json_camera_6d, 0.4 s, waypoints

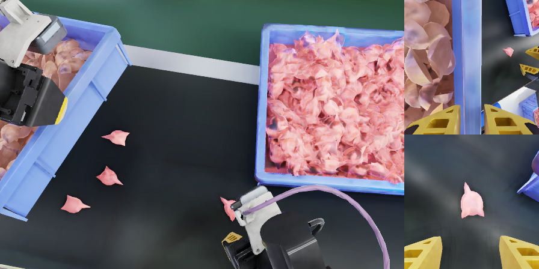R 73 147 764, -33 -27 90, 87 -45 18, 44. L -188 -34 625, 49 24 84, 81 24 -54, 14. Camera 800, 0 -38 -93
{"right": {"position": [0.073, 0.147, 0.764], "rotation": [-0.355, -0.850, -0.390, 0.874, -0.450, 0.185], "gripper": 0.044}, "left": {"position": [-0.188, -0.034, 0.625], "rotation": [0.337, -0.938, 0.078, 0.806, 0.245, -0.540], "gripper": 0.014}}

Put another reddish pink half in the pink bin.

{"right": {"position": [0.052, 0.125, 0.806], "rotation": [-0.325, -0.849, -0.416, 0.886, -0.427, 0.181], "gripper": 0.045}, "left": {"position": [-0.186, -0.035, 0.625], "rotation": [0.335, -0.939, 0.072, 0.799, 0.243, -0.549], "gripper": 0.000}}
